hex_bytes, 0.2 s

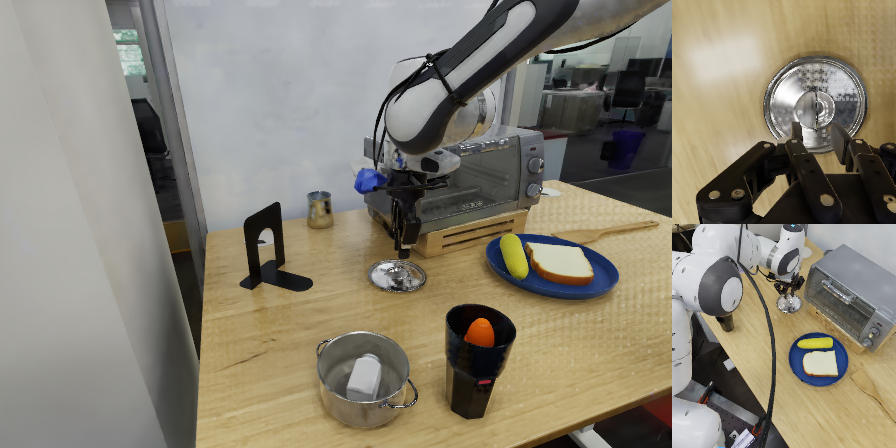R 121 347 630, -2 100 -2, -7 2 100, 32. Camera 417, -1 42 91, 100 3 0

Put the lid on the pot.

7FD8067FA7F580A800A32
